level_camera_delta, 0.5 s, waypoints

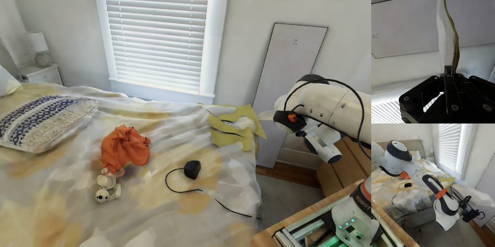R 719 645 1019, -5 2 100, -20 98 -3, 3. Camera 712, 2 56 83, 100 -4 0

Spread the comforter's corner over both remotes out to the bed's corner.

R489510506499498502497
